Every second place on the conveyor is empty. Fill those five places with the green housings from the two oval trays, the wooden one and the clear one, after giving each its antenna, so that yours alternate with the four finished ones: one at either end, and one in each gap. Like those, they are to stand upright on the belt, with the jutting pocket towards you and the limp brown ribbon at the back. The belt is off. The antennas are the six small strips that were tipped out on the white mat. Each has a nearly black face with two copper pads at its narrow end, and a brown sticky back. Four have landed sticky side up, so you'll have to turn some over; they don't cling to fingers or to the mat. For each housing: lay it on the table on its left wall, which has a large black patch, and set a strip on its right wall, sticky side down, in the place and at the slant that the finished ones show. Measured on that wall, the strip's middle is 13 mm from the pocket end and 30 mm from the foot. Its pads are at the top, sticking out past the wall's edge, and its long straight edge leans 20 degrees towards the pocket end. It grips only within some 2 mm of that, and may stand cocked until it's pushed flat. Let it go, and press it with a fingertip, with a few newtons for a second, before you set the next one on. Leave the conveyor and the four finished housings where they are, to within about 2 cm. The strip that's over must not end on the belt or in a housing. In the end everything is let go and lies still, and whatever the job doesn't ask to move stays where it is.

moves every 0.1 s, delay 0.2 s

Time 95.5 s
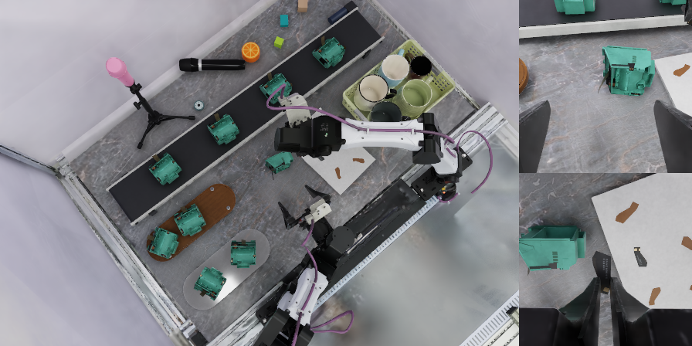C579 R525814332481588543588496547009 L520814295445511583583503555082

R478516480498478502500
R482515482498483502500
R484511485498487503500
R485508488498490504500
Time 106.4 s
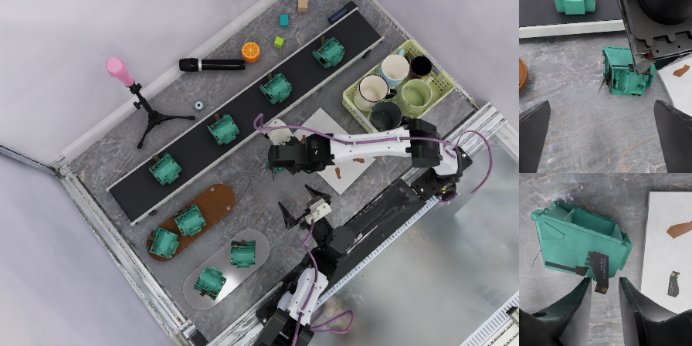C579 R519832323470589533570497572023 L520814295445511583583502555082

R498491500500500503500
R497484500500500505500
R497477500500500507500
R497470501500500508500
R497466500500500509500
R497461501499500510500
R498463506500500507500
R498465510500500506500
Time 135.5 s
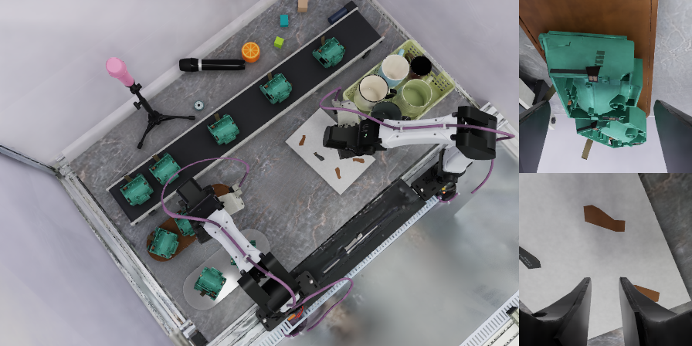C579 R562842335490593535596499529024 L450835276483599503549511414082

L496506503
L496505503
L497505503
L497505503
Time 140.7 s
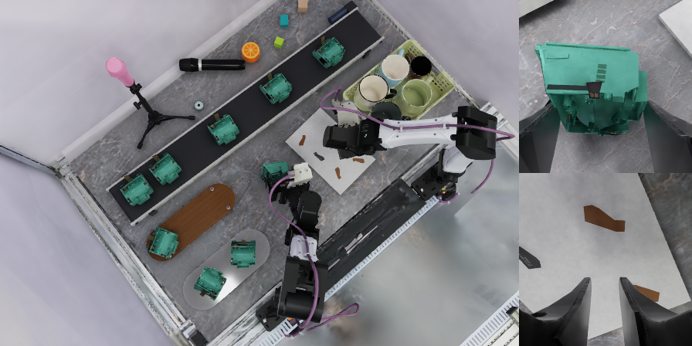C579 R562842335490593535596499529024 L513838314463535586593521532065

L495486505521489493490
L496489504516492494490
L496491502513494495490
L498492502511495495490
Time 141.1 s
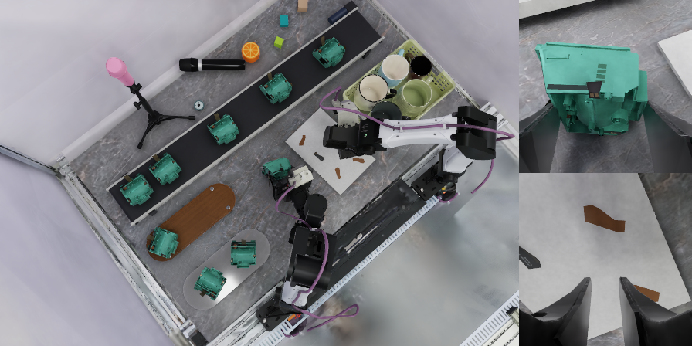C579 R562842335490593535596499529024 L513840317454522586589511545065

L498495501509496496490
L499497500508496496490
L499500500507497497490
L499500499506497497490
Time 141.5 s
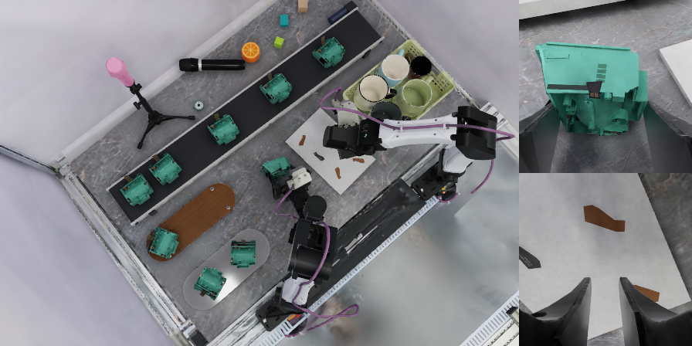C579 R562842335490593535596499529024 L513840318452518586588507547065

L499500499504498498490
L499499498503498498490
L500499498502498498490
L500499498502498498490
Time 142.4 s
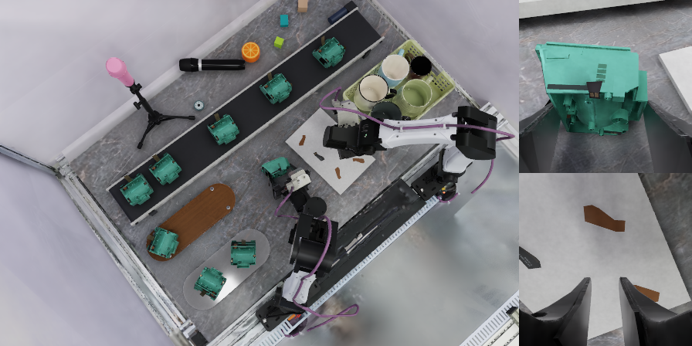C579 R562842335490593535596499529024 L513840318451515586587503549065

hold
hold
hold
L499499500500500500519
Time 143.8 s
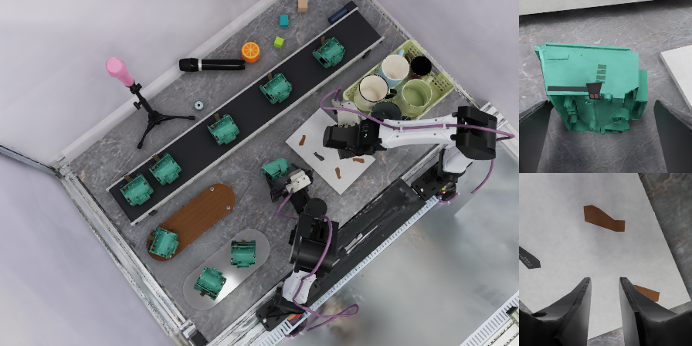C579 R562842335491593535596499529024 L513841316451516585587503550082

R490497465 L514483474504502489500
R493509468501503499500 L509485481504503482500
R499513481502504498500 L505487489503505477500
R501509492502504498500 L507494492501508475500
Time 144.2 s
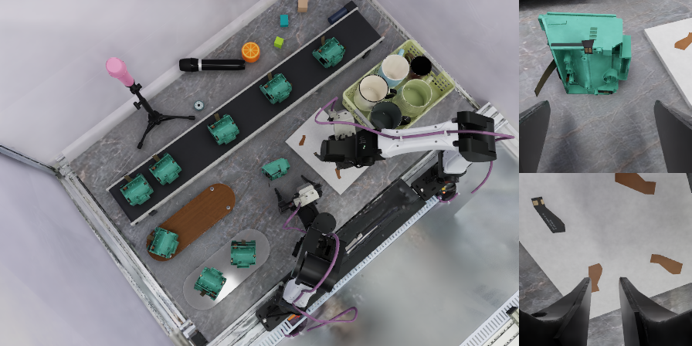C579 R558839323488594533595501532024 L520836307455515588589494546082

R501502500503503500500 L508499495498511475500
R500499503503502500500 L511502497497513475500
R501500503503501500500 L512502498496514474460
R501499503503501500500 L513502498496515474460
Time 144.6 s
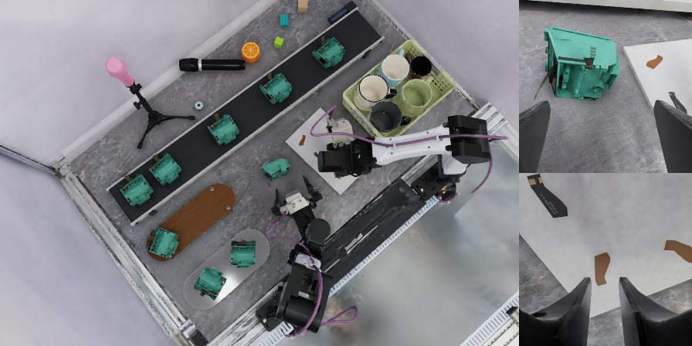C579 R558842321490594533595500530024 L520829306462517591587472541082

R501499502 L514502499496516473466
L515500500496517473493
L516498502497517473500
L518493504499517472500
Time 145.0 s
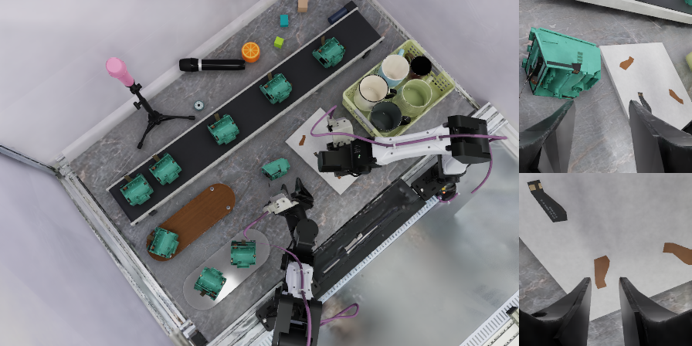C579 R558842322490593535596499529024 L519825306475521594580451533040

L518486507501517472500
L518480508503517471500
L517476509505517471500
L517474509505517471500
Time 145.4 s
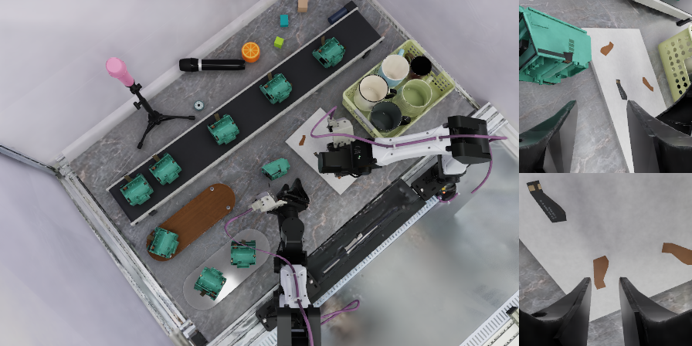C579 R558842322490593536596499529024 L520825306490527596568432526038

L516474509505517471500
L515472510506517471500
L514468511508516472500
L513467510509516473500
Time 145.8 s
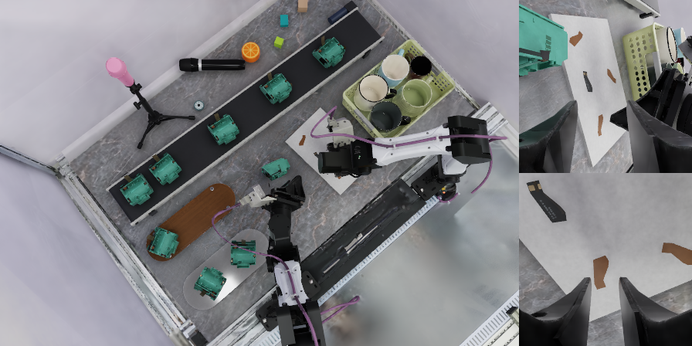C579 R558842322490593536596499529024 L521822308505526596549415520038

L511469508509513480500
L509469507510512482500
L508470507509511484500
L506472507509510484500
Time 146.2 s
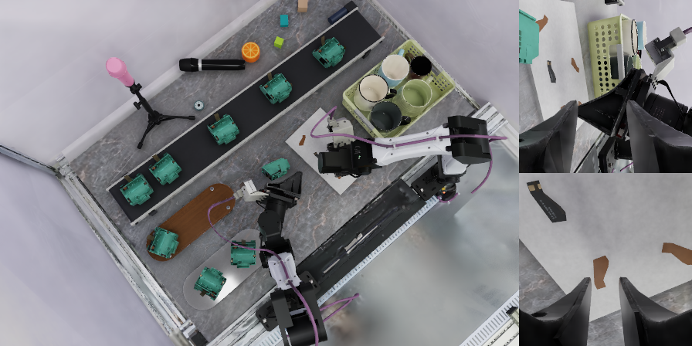C579 R558842322490593536596499529024 L523818310519520596528405514038

L504475506508508488500
L504476505508508488500
L503476505508509488500
L502476507508509486500
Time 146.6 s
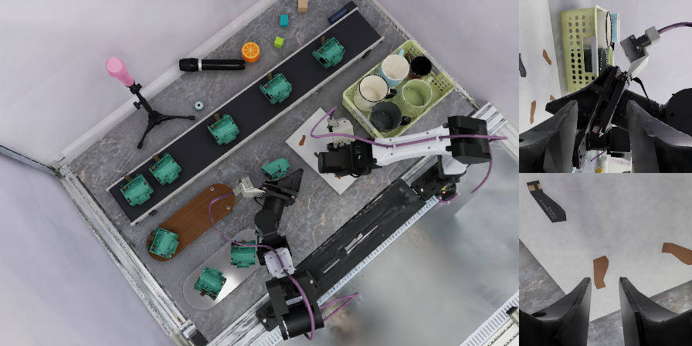C579 R558842322490593536596499529024 L524814311527513595514401510038

L502479505507508489500
L503480503507506493500
L502482501507505497500
L501485501506504500500
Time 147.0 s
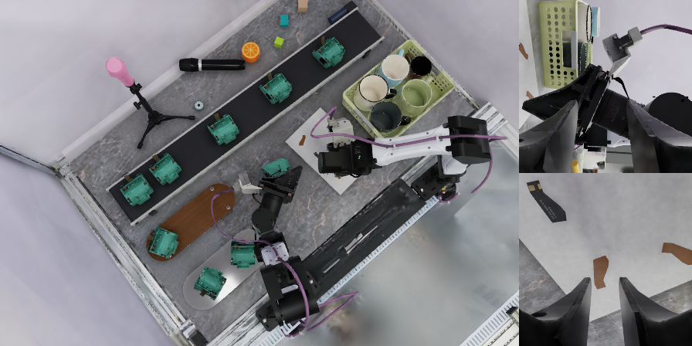C579 R558842322490593536596499529024 L524812313532507595501400507038

L501489501505504501500
L500491502504503501500
L500493502503502501500
L500497501
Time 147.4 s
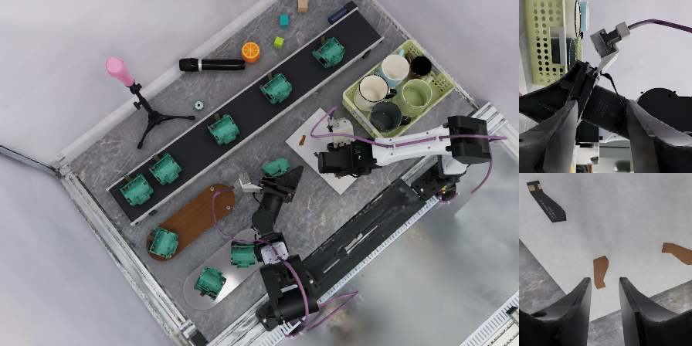C579 R558842322490593536596499529024 L525809313534502594499400503038

hold
hold
hold
hold
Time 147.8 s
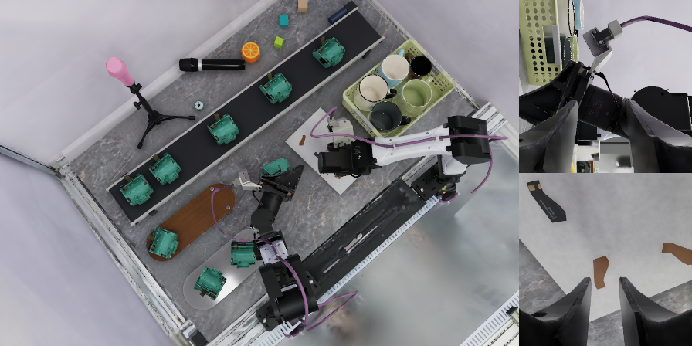C579 R558842322490593536596499529024 L525808313536501593500400501038

R499505499
R498509499
R498512499500499500500
R497514499
R498516499
R500518499
R502519500
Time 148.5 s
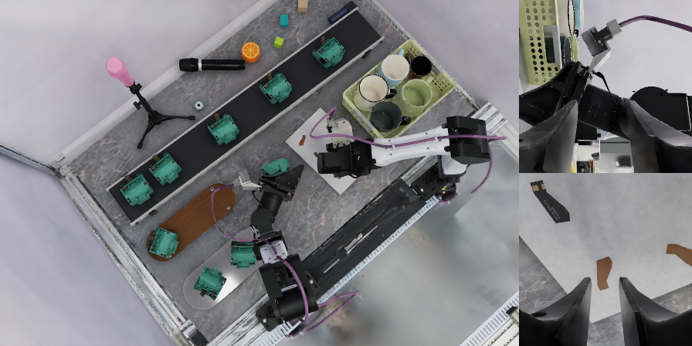C579 R557842321490593536596500529024 L525808313536501593500400501038

R502517500
R502514500
R501511500
R502510500
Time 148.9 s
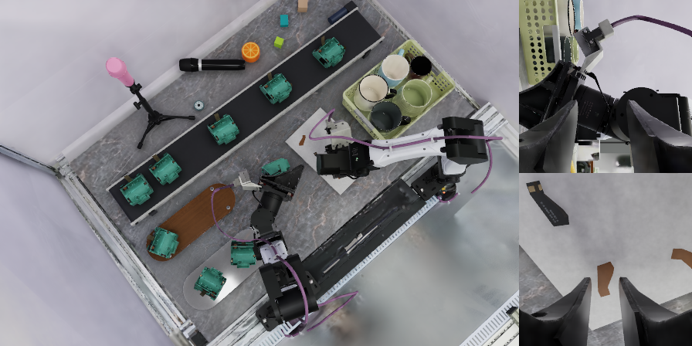C579 R557845321490593536596500529024 L525808313536501593500400501038

R503510500
R503510500
R503509500
R501505500
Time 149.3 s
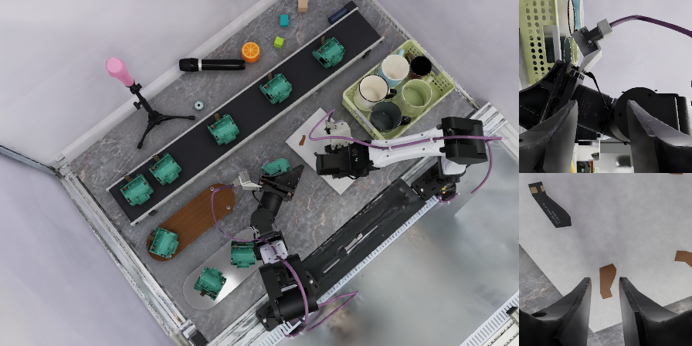C579 R557846321489593535596500529024 L525808313536501593500400501038

hold
hold
hold
hold
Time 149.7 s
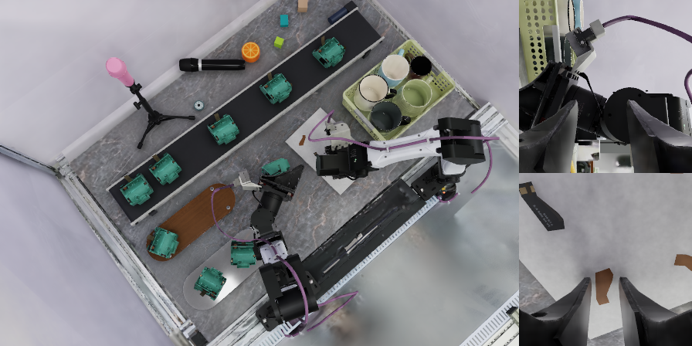C579 R557848321490593535596499529024 L525808313536501593500400501038

hold
R501501501
R501502501
R501504500
R500505500
R501505500500499499500
R501506500499499498500
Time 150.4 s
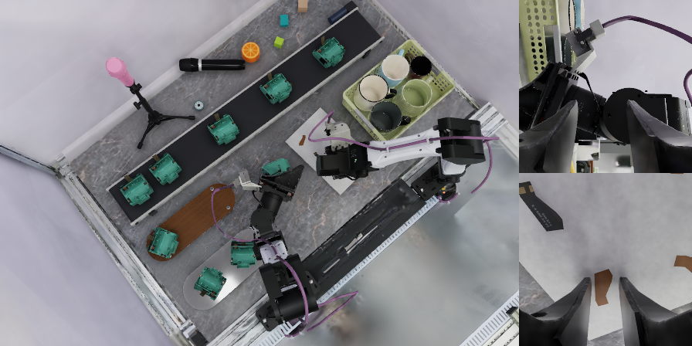C579 R558848321490593535596499530024 L525808313536501593500400502038

R502507500
R503508499499500497500
R503508499499500497500
R503508499499501497500
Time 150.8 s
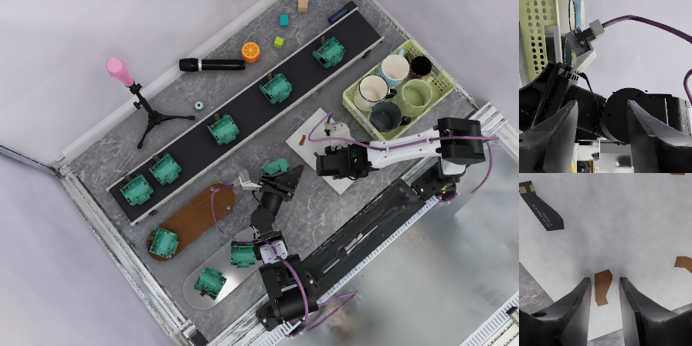C579 R558848321490593535595499531024 L525808313536501593500400502038

R503508499499501497495
R503508499499501497495
R504508499499501497495
R504508500499501497495
R504508499499501497495
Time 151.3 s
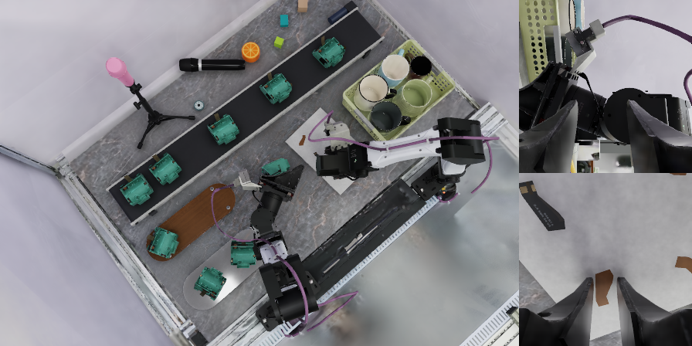C579 R557848321490593535595499531020 L525808313536501593500400502038

R504508499499501497495
R504508499499501497495
R504508499499501497495
R504508499499501497500
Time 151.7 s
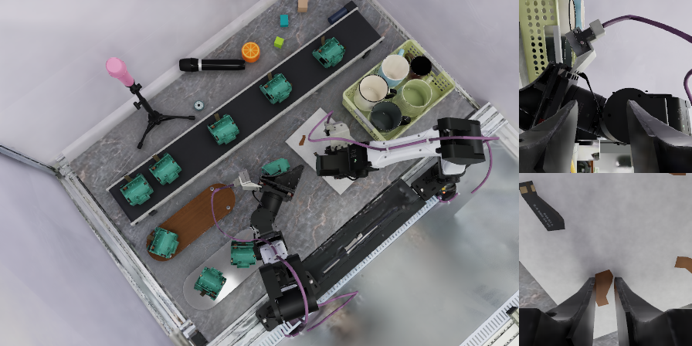C579 R558848321490593536595499531015 L525808313536501593500400502038

R503508499499500497500
R504508499499500497500
R503506500499501498500
R502504500
R501503500499501500500
R500501500
R500499500
R500497500
R500492500
R500488500
R500484500
R499480500
R497480500
R494481500499501503500
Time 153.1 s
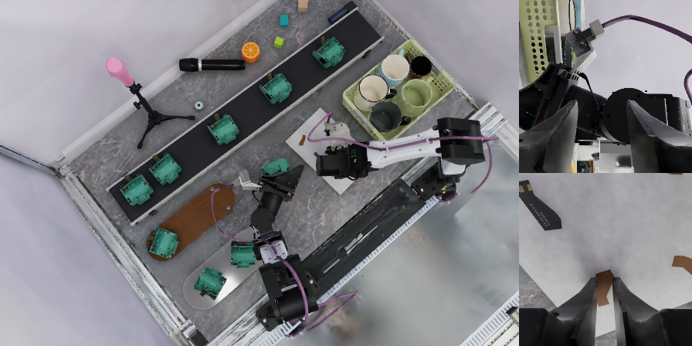C579 R558848321491593536595497531013 L525808313536501593500400502038

R493483500499501504500
R493484500499501504500
R493484500499501504500
R493484500499501504500
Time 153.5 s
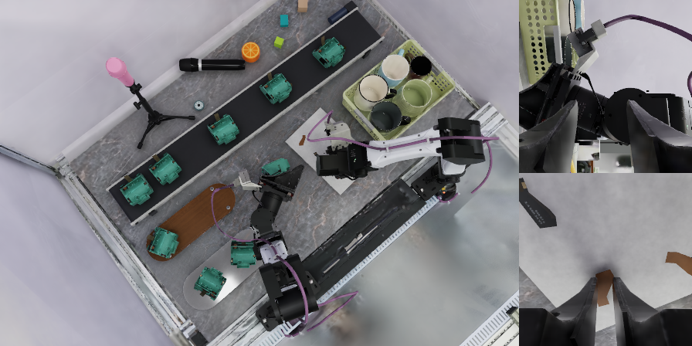C579 R559847321493593536595496531013 L525808313536501593500400502038

R493485500499501504500
R495487500500501504500
R497490500500501503500
R498494501
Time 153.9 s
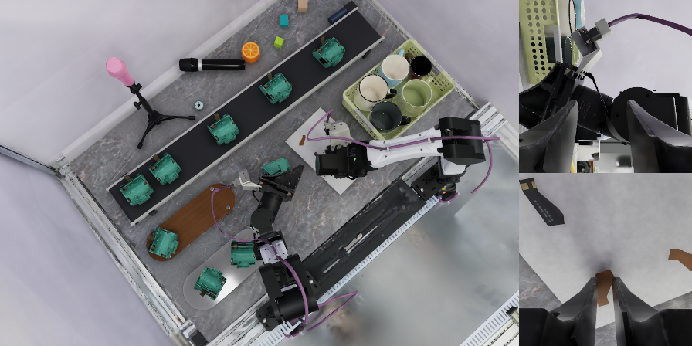C579 R558845321492593535595497531013 L525808313536501593500400502038

hold
hold
R500502500
R500502500
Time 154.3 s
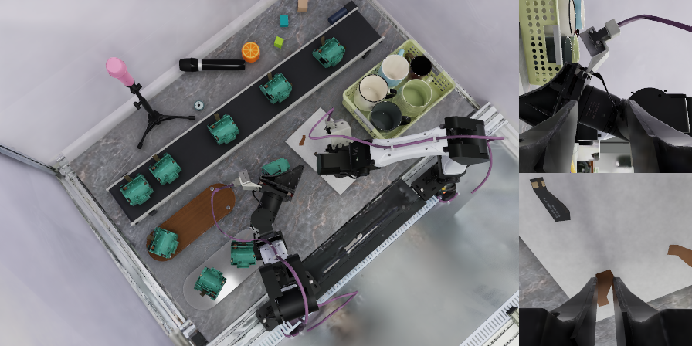C579 R557843321490593535595499531013 L525808313536501593500400502038

R500502501
R501502501
R501502500
R501502500
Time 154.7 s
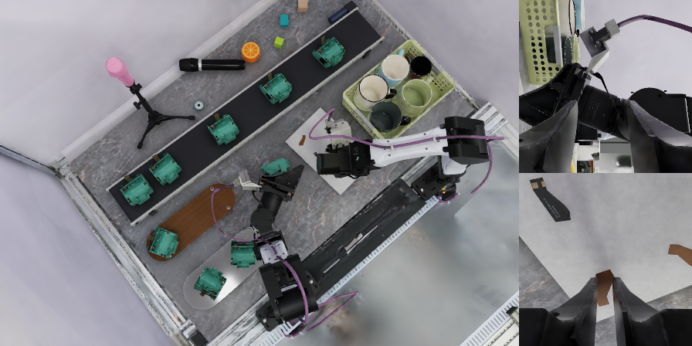C579 R557843321490593535595499530013 L525808313536501593500400502038

R501502501
hold
R501494500499499502500 L507500495500503500500
R500486500498499504500 L513500490500506500500
R500481501494497511500 L525500485500511500500
R500477500491496517500 L534500480500514500500
R500478501489494521500 L545500487500515500500
R497481499488493523500 L551499495500515500500
R491483497487491524500 L537499499501510500500
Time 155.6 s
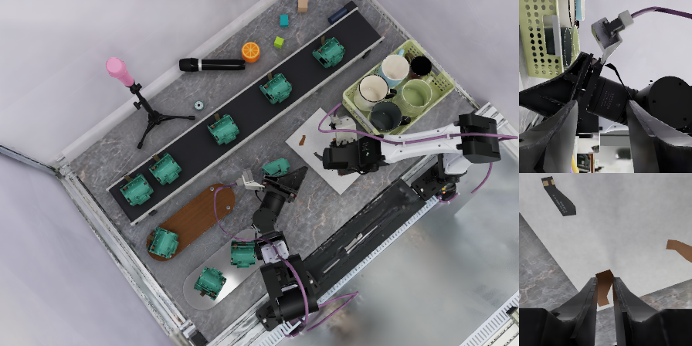C579 R559837322479593530595512529013 L531808311543502590500400502038

R489484496487490524500 L519498501501505500500
R488482497487490525500 L503500502
R487480496488490527500 L499498501
R486479496488489528500 L500497501
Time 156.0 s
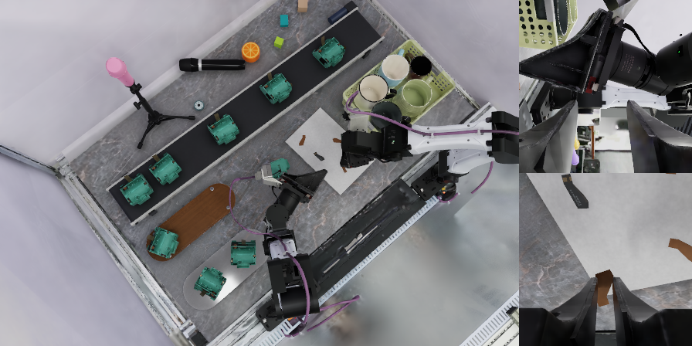C579 R559833323462590519590532529013 L541809311552502585500400503038

R486478496488489528500 L500497500
R484476496488488529500 L500497500
R484475496489488529500 L501497500
R485474495489488530500 L500497500
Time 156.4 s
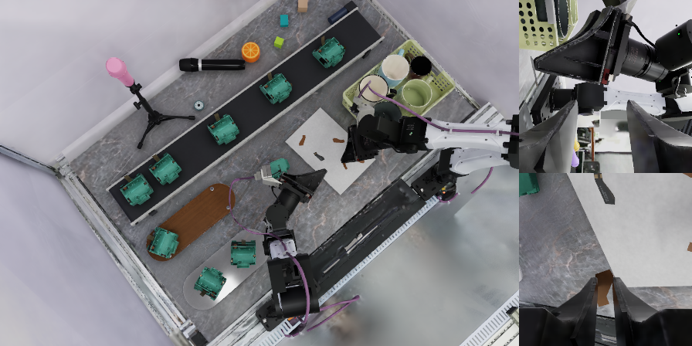C579 R558828325443581508580554525013 L541809311551502586500400503038

R485472494489488531500 L501497500
R485470494490488532500 L500497500
R484468494490488532500 L501498500
R484466493490489533500
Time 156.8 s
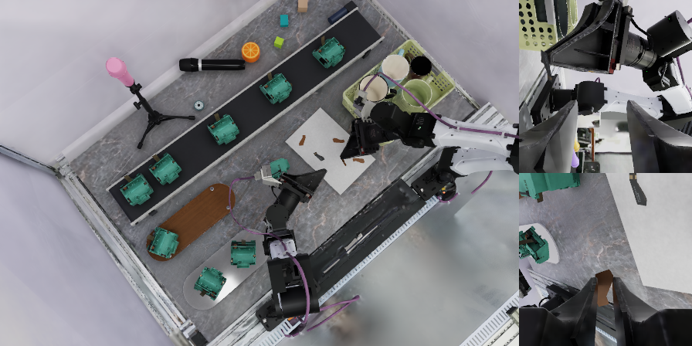C579 R557825326426567496566573520013 L541808311551502586500400502038

R484464493490489533500
R484466492489489533500
R483468491489489532500
R483470489490489532500
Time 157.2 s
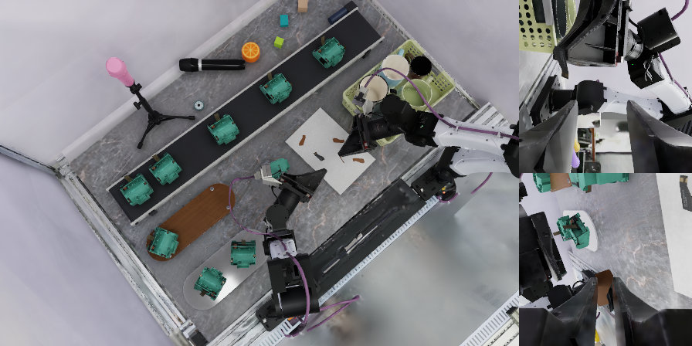C579 R554819327413547487545588513013 L541808311551501586500400501038

R484469487491490533500
R489470489495492528500
R492471489498494524500
R493471487501494520500
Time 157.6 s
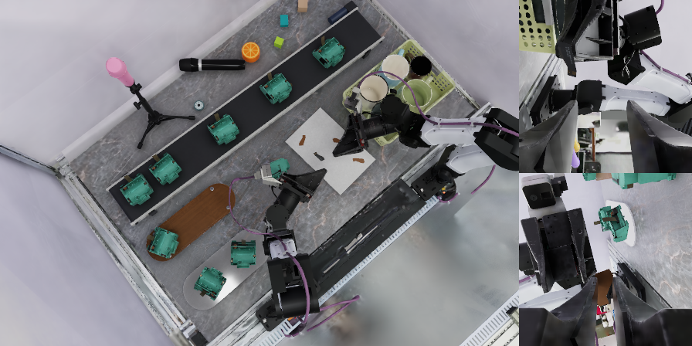C579 R548817326406526478526596500013 L541808311551501586500400501038

R494477485502494517500
R495486484501494513500
R495489485501495511500
R495490486501496510500
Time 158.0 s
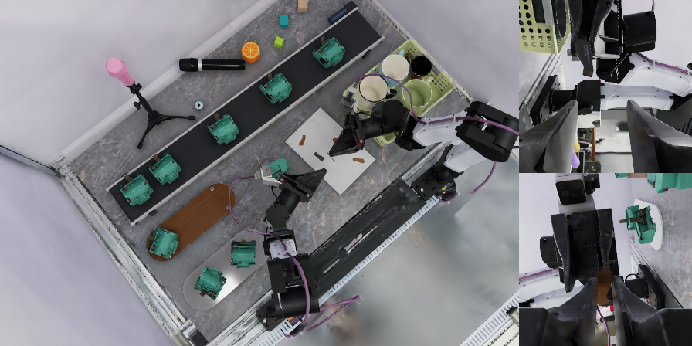C579 R545813325404512476513599497013 L541808311551501586500400501038

R496490488502497510500
R498491491502498508500
R499491495503499507500
R500492496503499506500
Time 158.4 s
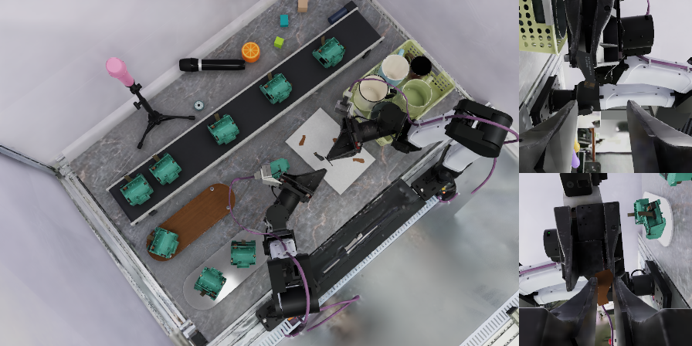C579 R544812322404507473509600496013 L541808311551501586500400501038

R500493496503499506500
R500493496503499506500
R500494496503499505500
R501496497502499503500
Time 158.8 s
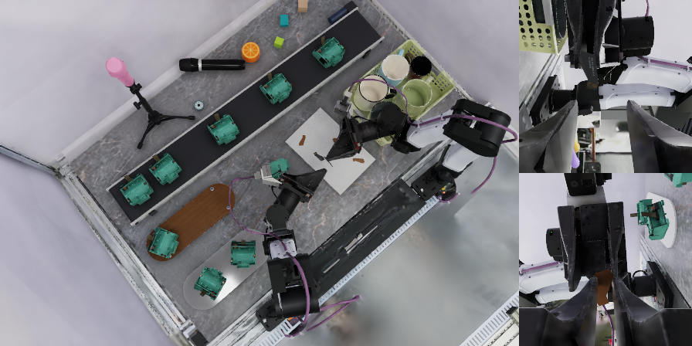C579 R543811321404505473506600496013 L541808311551501586500400501038

R501498499
hold
hold
R501502499
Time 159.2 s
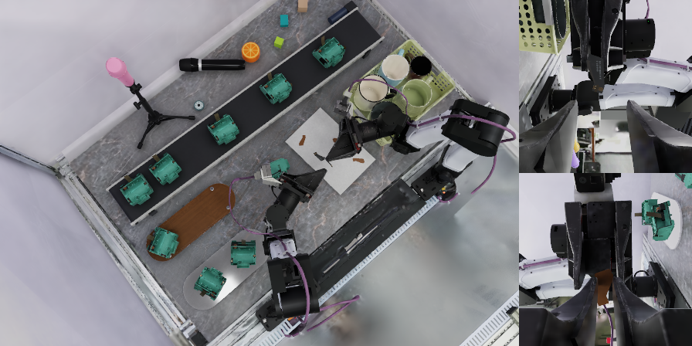C579 R543810321404502472503600498013 L541808311551501586500400501038

R501503499
R501503499
R501502500
hold
